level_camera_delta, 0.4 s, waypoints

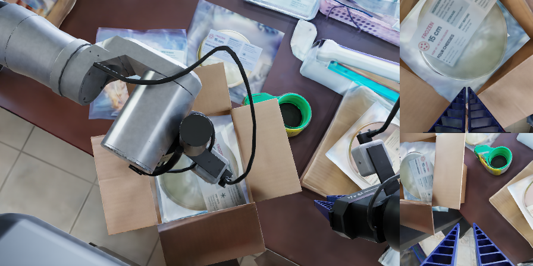R 202 772 45, -46 85 27, 88 37 31, 25. L -67 791 138, -2 100 1, -55 -1 -84, 6. Camera 1004, 0 98 20, 100 0 0

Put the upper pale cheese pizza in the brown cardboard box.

R500500500500500500499 L500539504504499506494
